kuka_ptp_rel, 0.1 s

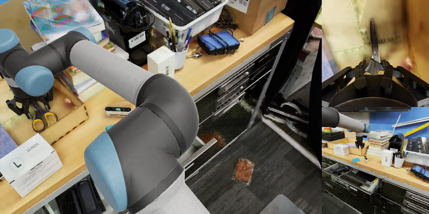R joints -173 -25 38 -103 -90 11, 843 242 366, 0 0 -100, -6 -100 0, 45. Camera 129 301 1176, 48 -37 -80, -61 -79 0

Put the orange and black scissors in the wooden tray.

PTP_REL {A1 -0.01, A2 -0.01, A3 -0.03, A4 0.04, A5 0.00, A6 0.20}
GRIP(67.9)
